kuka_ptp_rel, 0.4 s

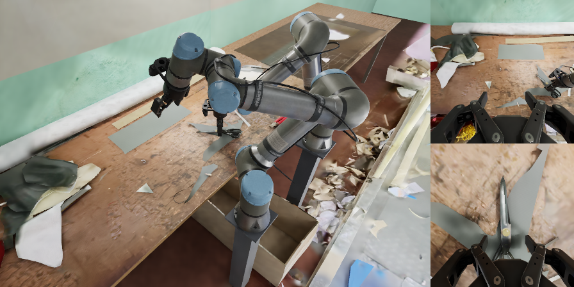R joints -43 -110 -115 -46 91 6, 450 -13 19, 0 0 -100, 65 -76 0, 88. L joints -45 -55 -110 -84 73 40, 375 375 413, 46 1 -89, 2 -100 0, 88. Camera -257 819 962, 48 -54 -69, -75 -67 0

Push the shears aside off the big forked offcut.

R: PTP_REL {A1 0.00, A2 -0.02, A3 0.05, A4 -0.06, A5 0.01, A6 0.00}
R: GRIP(47.6)
